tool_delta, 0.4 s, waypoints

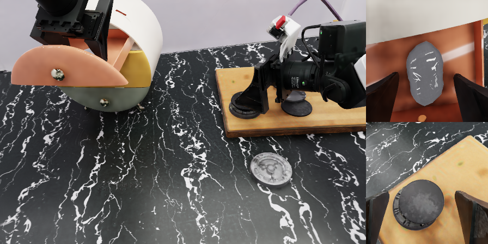R 133 357 490, -76 27 60, 62 2 78, 88. L -195 224 446, 14 86 49, 96 0 -27, 74. Camera 433, -4 68 73, 100 6 0

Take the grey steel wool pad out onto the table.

R500500500500500500501 L500500503500500500501
